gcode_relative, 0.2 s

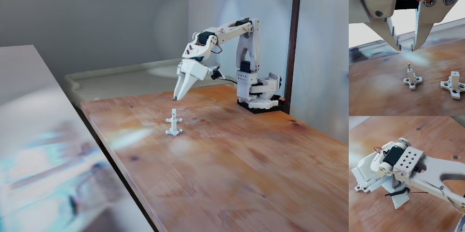R 266 87 93, 52 18 -83, 3 -98 -19, 17. Camera 632 1023 409, -33 -88 -35, -93 36 0

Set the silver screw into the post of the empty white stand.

G91 G1 X-4.2 Y-1.2 Z3.5 A0.0 B0.0 C0.0 S18.1
